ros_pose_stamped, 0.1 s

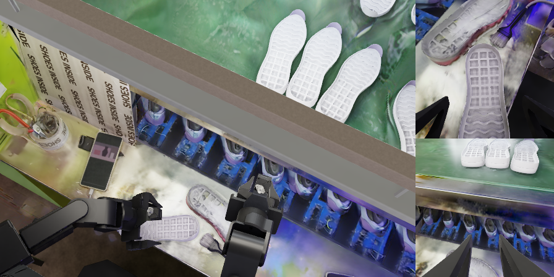R 451 -160 357, 86 17 -48, 20 -98 1, 34. L 316 40 64, 32 -58 -75, -88 -48 0, 92. Camera 167 -190 1264, 33 18 -93, 47 -88 0
right_pose: {position: {x: 0.4509, y: -0.1603, z: 0.3565}, orientation: {x: -0.855, y: -0.087, z: -0.510, w: 0.049}}
right_gripper: {position: 0.0340}
left_pose: {position: {x: 0.3163, y: 0.0402, z: 0.0638}, orientation: {x: 0.803, y: -0.479, z: 0.306, w: 0.182}}
left_gripper: {position: 0.0921}

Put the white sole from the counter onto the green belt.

right_pose: {position: {x: 0.4510, y: -0.1606, z: 0.3577}, orientation: {x: -0.854, y: -0.086, z: -0.510, w: 0.047}}
right_gripper: {position: 0.0352}
left_pose: {position: {x: 0.3175, y: 0.0379, z: 0.0575}, orientation: {x: 0.803, y: -0.478, z: 0.306, w: 0.180}}
left_gripper: {position: 0.0919}
